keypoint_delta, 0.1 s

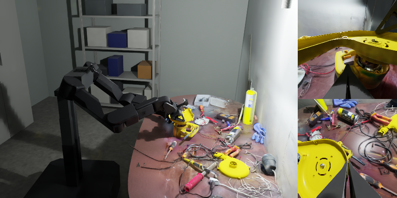R 208 703 1548, 66 74 15, 4 16 -99, 4. L 231 778 1693, 64 7 -76, -76 0 -64, 0. Base. Camera 852, 0 34 94, 100 0 0

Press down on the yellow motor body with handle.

R500502499500501496499499505 L499500500500504500500505500
